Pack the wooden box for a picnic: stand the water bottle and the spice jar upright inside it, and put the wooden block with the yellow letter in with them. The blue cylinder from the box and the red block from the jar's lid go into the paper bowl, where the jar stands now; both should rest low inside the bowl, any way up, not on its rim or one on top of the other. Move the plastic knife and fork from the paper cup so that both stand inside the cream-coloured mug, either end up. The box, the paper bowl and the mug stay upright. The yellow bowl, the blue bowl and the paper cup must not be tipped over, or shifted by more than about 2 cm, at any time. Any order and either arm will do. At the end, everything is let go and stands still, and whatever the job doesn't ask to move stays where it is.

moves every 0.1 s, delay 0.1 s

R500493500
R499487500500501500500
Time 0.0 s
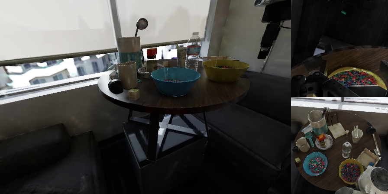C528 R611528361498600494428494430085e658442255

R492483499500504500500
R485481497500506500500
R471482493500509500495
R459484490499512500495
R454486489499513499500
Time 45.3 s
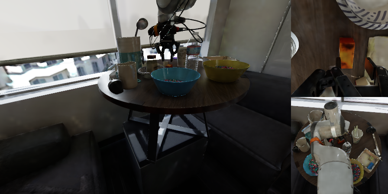C528 R534536424506599511412500547044e603455322

R467462453495511503513
R468465455496511502506
R472470459496511502505
R475475463496511501505
R478478466497510501505
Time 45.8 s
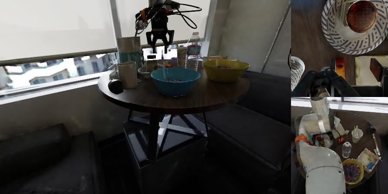C528 R521524409503600505417500555060e601454318

R481481470497509501500
R484484474498508501500
R490489481498507500500
R492492484498507500500
R493494485498506500500
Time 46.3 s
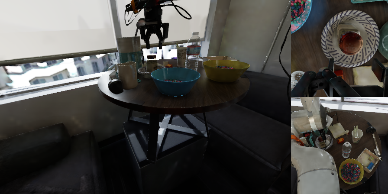C528 R514518401502600502420500560064e599454316

R493496486499506500500
R493497486499506500500
R493497486499506500500
R495500488499505500500
R497503490499505500500
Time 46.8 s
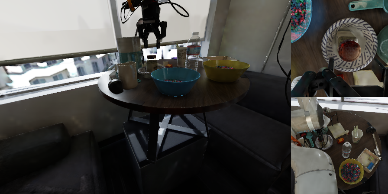C528 R511517398501600501422500562064e599454316

R499505492499505500500
R500505493499504500500
R500505494499504500500
R500504494499504499500
R500504494499504499500
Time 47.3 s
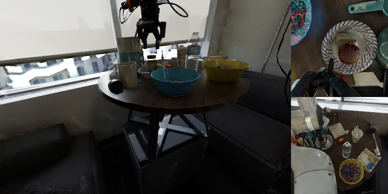C528 R510517397501600500422500563064e599454316

R501503494500504500500
R501502494500504500500
R501502495
R501501496
R502500498
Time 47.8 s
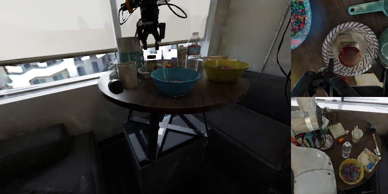C528 R510518396501600500424501565064e598454315

R502499499
R503498500
R502498501
hold
hold
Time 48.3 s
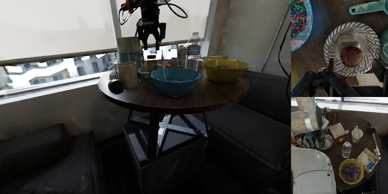C528 R511518395501600500425501566064e599453315

hold
hold
hold
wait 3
R499503501500495500500
R498506501499491500500
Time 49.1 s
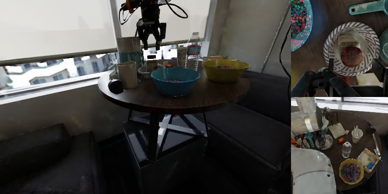C528 R511518395501600500425500566064e599453314

R498516501499491500500
R498523501499493500500
R498527501500496500500
R498521501
R498518501
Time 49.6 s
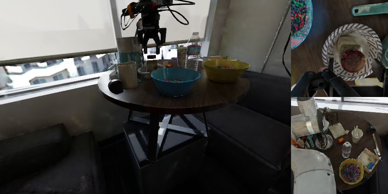C528 R510524395501600500421500561064e599453314

R498514502
R498513502
R499513502
R499513502
R499510502
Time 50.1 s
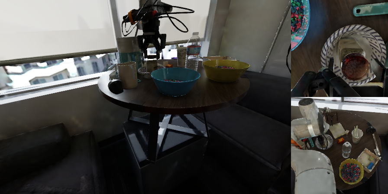C528 R510528395501600500421500561064e599453314

R498509502
R498509502
R498508503
R498507503
R498505503
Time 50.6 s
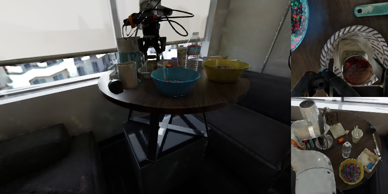C528 R511531395501600500421500561064e599453314

R498504503
R498503503
R498503503500498500460
R498502503500499500460
R499501502500499500460
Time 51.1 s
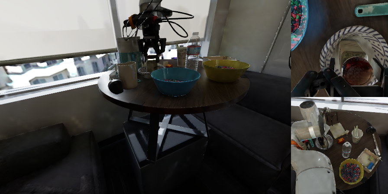C528 R510532395501600500420500560056e599453315

R499500502500500500460
R499499502500500500460
R499499502500500500460
R499499502500500500460
R499499502
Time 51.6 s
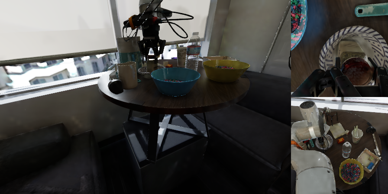C528 R510532395501600500420500560044e599453315

hold
hold
hold
hold
hold
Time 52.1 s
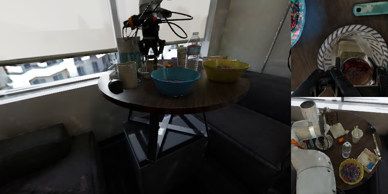C528 R510532396500600500420500560044e599454315

R501499498
R501499498
R501499498
R501499498
R502499499
R502499499
R502499499
R502499499
R502499500
hold
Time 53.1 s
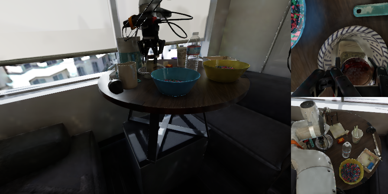C528 R510532396500600500420500559044e599454315

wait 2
R501486500
R501474500
R501454501500498500490
R502440501500497500490
R506437505500495500490
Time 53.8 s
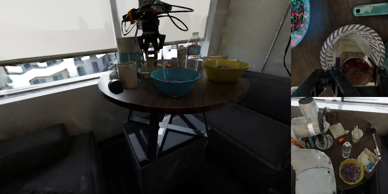C528 R510525396501600499419501559044e599454315

R509440509501494500490
R515451517501494501490
R520461522500494500490
R525472528500493500490
R528479532500493500490
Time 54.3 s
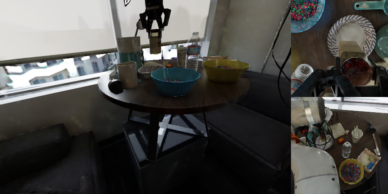C528 R516504399501600500416501554044e600453317

R523487530500494500490
R523493530500494500490
R524495530500494501490
R527496532500494501490
R520497525500495501490
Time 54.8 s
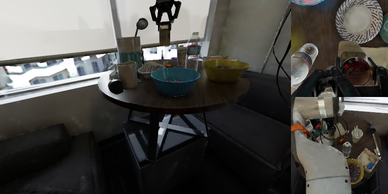C528 R528498410502600500412502548044e602455320

R522497523500495501490
R524496522500494501490
R529495523500494501490
R523496518500495501490
R527495516500495501490
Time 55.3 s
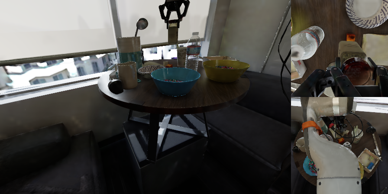C528 R540496419502600500410502543044e606455323

R530495514500494502490
R536493514499494502490
R529493509499495502490
R532493505499495502490
R534493502499494502490
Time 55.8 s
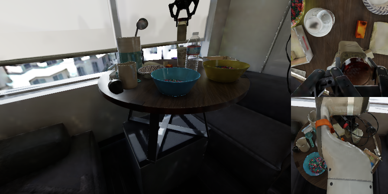C528 R553494426503600501407502537044e610454325

R539493501499494502490
R532496498499495502490
R534496495499495502490
R536497493499495503490
R541496492499494503490
